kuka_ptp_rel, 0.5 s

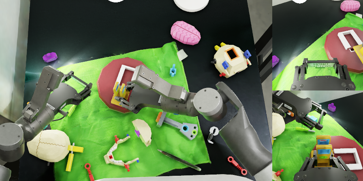R joints 6 25 -37 -98 6 22 36, 360 54 69, 30 82 -50, 94 -34 0, 24. L joints 22 34 9 -107 -19 15 -18, 402 170 62, 72 -50 -48, -57 -82 0, 57. Camera 105 19 891, 30 -1 -95, -3 -100 0

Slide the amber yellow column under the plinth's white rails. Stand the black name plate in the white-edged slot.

R: PTP_REL {A1 0.00, A2 -0.32, A3 -0.24, A4 1.46, A5 -0.25, A6 -1.27, A7 -0.07}
R: GRIP(0.0)
L: GRIP(15.9)
